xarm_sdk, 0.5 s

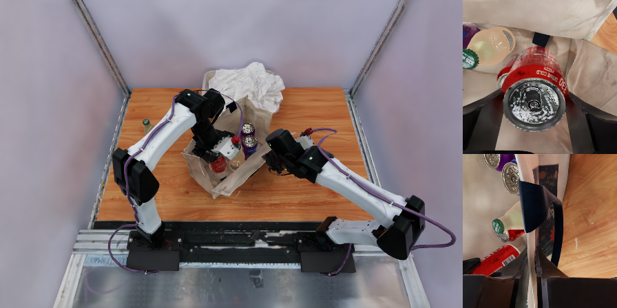R 246 -92 206, 65 14 -74, -55 -57 -60, 5. L 253 85 212, -23 -37 -90, -79 61 -5, 66. Camera -184 13 970, 50 2 -87, 1 -100 -2
right.set_servo_cartesian([246.1, -92.2, 205.5, -141.0, -17.2, -57.5])
right.set_gripper_position(44)
left.set_servo_cartesian([253.5, 85.4, 212.4, -176.7, -25.6, -128.9])
left.set_gripper_position(643)

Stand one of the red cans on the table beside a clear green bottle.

right.set_servo_cartesian([245.8, -92.5, 205.3, -141.0, -17.2, -57.5])
right.set_gripper_position(0)
left.set_servo_cartesian([253.3, 108.8, 358.4, -168.5, -34.5, -93.3])
left.set_gripper_position(245)
